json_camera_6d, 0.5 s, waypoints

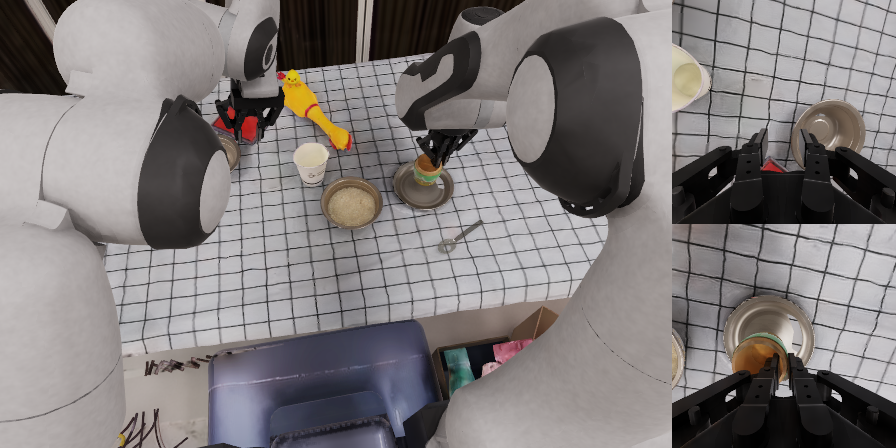R 221 -139 915, 1 51 86, 94 -29 17, 9. L -184 -193 913, -18 58 79, -94 15 -32, 33. Camera 819, 0 -50 -87
{"right": {"position": [0.221, -0.139, 0.915], "rotation": [-0.339, -0.808, 0.481, 0.941, -0.295, 0.168], "gripper": 0.009}, "left": {"position": [-0.184, -0.193, 0.913], "rotation": [0.303, 0.798, -0.521, -0.936, 0.145, -0.321], "gripper": 0.033}}

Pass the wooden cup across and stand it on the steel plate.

{"right": {"position": [0.221, -0.120, 0.948], "rotation": [-0.340, -0.811, 0.476, 0.940, -0.295, 0.170], "gripper": 0.000}, "left": {"position": [-0.208, -0.190, 0.949], "rotation": [0.165, 0.851, -0.498, -0.942, -0.013, -0.334], "gripper": 0.030}}
